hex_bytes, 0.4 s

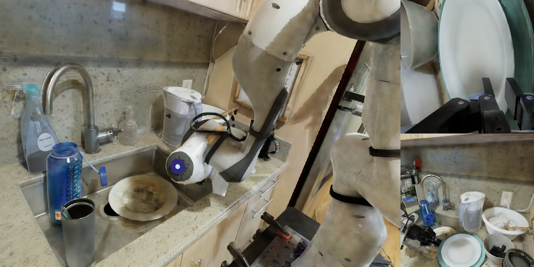R 111 435 712, 33 46 83, -15 89 -43, 18. Camera 652, 7 40 91, 99 -17 0

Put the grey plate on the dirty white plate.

80580F824800800800CD2
